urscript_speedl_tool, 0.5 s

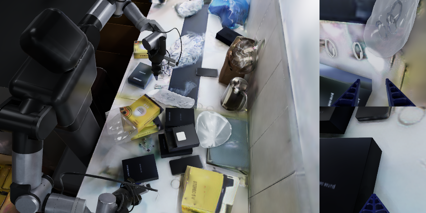R -83 1117 274, 49 67 56, 42 37 -83, 0. L -14 1016 882, 8 100 -3, -9 -2 -100, 37. Camera 1159, 0 84 55, 100 0 0

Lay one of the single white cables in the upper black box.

speedl(in_tool([0.000, 0.000, 0.000, 0.00, 0.00, 0.00]), a=5) # right
rq_move(255) # right
speedl(in_tool([0.010, -0.085, 0.062, 0.02, -0.07, -0.24]), a=5) # left
rq_move(165) # left
